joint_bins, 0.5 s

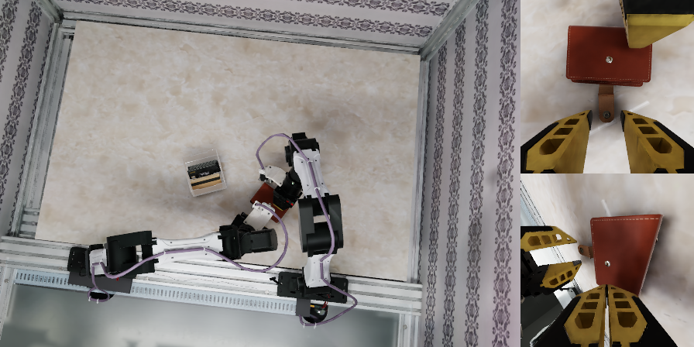R joints 12 114 73 -76 -23 -53, 222 -187 44, -51 28 -82, 70 -41 -58, 0. L joints -74 120 81 -33 -20 -45, 160 -119 27, 41 -20 -89, -47 -88 -1, 36. Camera 55 -150 1451, 18 2 -98, 11 -99 0

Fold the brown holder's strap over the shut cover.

128 129 128 129 128 128 0 128 128 128 128 128 128 99
